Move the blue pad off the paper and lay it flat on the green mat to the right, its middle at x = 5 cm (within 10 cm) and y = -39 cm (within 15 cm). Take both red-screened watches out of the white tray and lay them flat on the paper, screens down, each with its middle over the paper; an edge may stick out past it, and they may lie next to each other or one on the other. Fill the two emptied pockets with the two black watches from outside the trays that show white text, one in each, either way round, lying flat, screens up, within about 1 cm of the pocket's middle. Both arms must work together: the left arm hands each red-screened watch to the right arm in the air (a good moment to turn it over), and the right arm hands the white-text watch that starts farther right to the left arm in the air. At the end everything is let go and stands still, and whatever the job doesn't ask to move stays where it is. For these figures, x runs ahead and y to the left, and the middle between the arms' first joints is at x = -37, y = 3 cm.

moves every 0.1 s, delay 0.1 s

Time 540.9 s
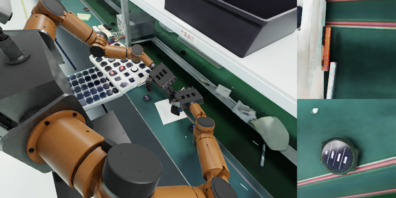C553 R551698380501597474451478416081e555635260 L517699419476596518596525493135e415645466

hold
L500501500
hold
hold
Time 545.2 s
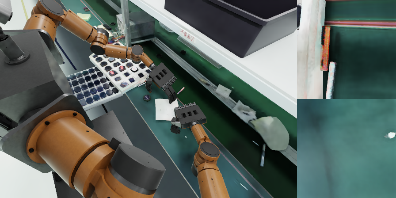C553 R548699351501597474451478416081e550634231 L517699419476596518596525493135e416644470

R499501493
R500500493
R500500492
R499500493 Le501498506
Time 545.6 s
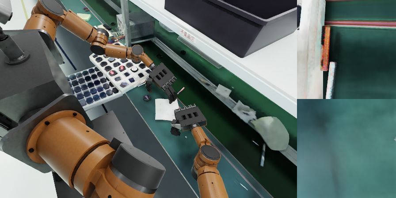C553 R548699348501597474451478416081e549634229 L517699419476595518596525493135e416644470

R499500493 Le501498506
R500501493
R500501493
R499500493
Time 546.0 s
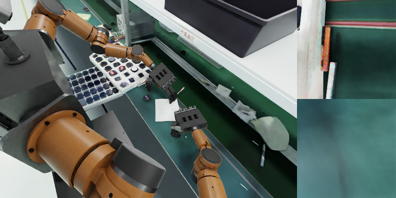C553 R548699345501597474451478416081e547634226 L517699419476595518596525493135e416643471

R499500493 L500499500
R500500493 L500498500
R500501495 L500494500
R500501497 L500491500
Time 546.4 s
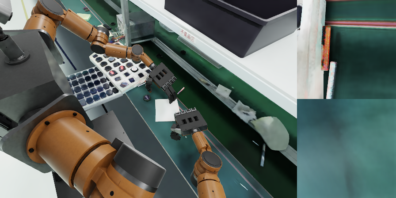C553 R548699342501597474451478416081e546633223 L517699419476595517596526493135e417643472

L500494501
R500496499 L500492501500500500482
R500493499 L500488500500500500482
R500496500 L501492500
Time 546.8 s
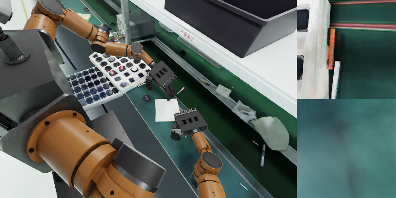C553 R547698341501597474451478416081e546632223 L517695419476595517596526493117e417642473

R500493500 L500493501500500499464
R500488500 L500489500500500500464
R501492500 L500492500
R501491500 L500492500
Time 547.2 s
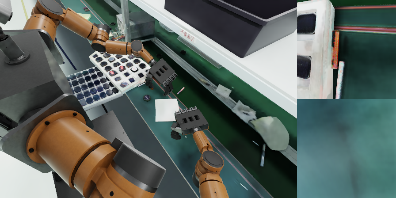C553 R547694341501597474451478416081e548629222 L517691419476596517596526493081e417641475

R501487500 L500490500
R501491500 L501492501
R501497500 L501496501
L500499500
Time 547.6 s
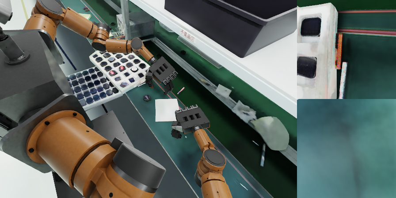C553 R547691341501597474451478416081e549626222 L517688419476595517596525493081e418640476

hold
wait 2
R495500503 L500502498500500500520
R490499507500501500500 L500503496500500500520
R489499508 L500504495499500500505
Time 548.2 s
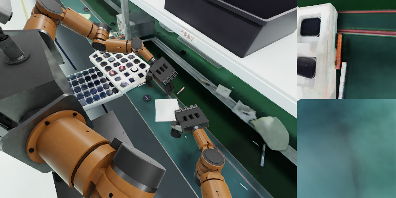C553 R546690342500597474450478416081e549626223 L517688418476596518596525493098e418640475

R489500508500501500500 L500504496
R489500509 L500504496
R490499507 L501503496
R491499507500501500500 L500503498500500500519
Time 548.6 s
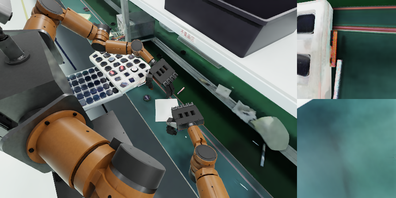C553 R541690346500597474449477417081e551627226 L517690417476596517597525493101e418641474

R490500508 L500504500500500500519
R489500508500501499500 L500504500500500500505
R490500507 L500503499
R491499506 L500503499
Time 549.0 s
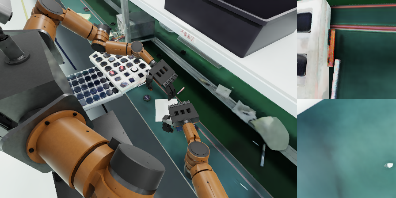C553 R537690349500596474447478418081e552627229 L518691417476596517597525493120e418641473

R492499506500501500500 L499503500
R493500505 L499503500
R494500504 L500502500500500500516
R494500504 L500501500500500500516
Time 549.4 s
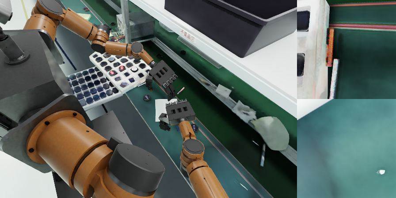C553 R534690351500596474447478418081e554626232 L517693417476596517597525493125e417641473

R494499504500501500500 L500501500
R495499504 L500502499
R496500504
R496500503 L500501500
